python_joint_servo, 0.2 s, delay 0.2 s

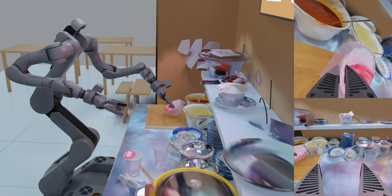R joints -127 4 7 -163 6 -17 7, 343 -244 216, 93 3 -36, 2 -100 -4, 119. L joints 40 29 4 -97 -84 56 26, 629 164 75, 63 -42 -65, 2 -83 56, 16. Camera 656 -1757 849, -11 93 -34, 99 11 0
right.servo_j([-2.219, 0.062, 0.128, -2.846, 0.104, -0.299, 0.115])
right.gripper.move(0.119)
left.servo_j([0.696, 0.509, 0.067, -1.693, -1.474, 0.985, 0.453])
left.gripper.move(0.016)

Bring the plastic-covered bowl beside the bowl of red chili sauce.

left.servo_j([0.808, 0.585, -0.005, -1.747, -1.486, 0.997, 0.363])
left.gripper.move(0.000)
